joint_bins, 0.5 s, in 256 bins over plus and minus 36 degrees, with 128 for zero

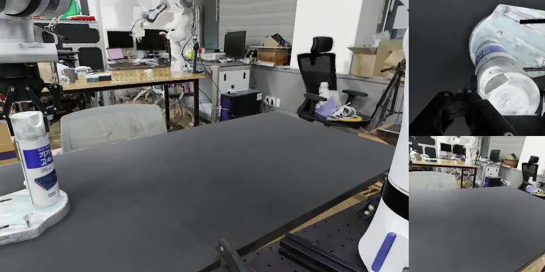R joints 45 38 -1 -81 2 120 43, 516 508 199, -1 1 -100, 1 100 1, 58. Camera -128 437 383, 82 -45 -35, -48 -88 0

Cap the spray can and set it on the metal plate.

126 128 131 129 125 127 128 255
